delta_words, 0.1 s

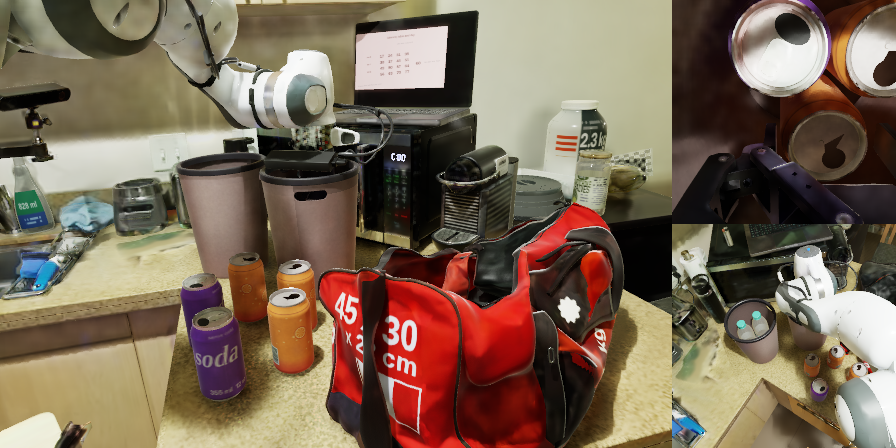R -49 320 889, 0 100 1, -92 0 39, 73. Camera 438, -2 33 94, 100 5 0

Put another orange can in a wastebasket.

R left 1 up 41 near 1 tipaway 0 close 1
